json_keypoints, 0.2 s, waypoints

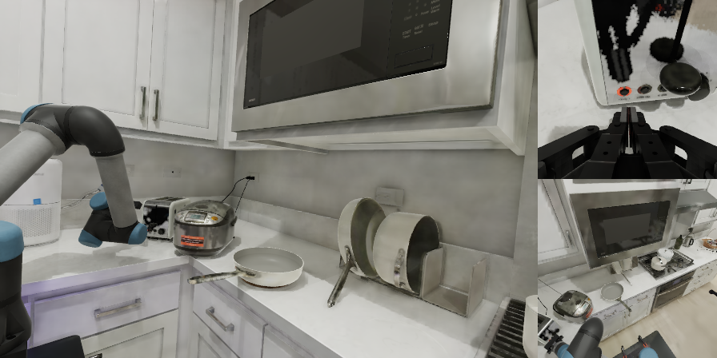R 457 566 53, 66 46 -59, 57 -82 0, 1. Camera 60 -701 386, 68 73 -4, 73 -68 7
{"arm": {"points": [377.3, 510.9, 123.5, 450.8, 575.0, 52.7, 463.0, 557.5, 52.8]}}

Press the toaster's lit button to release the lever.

{"arm": {"points": [384.5, 517.7, 122.4, 458.1, 581.2, 51.4, 469.7, 564.8, 51.4]}}
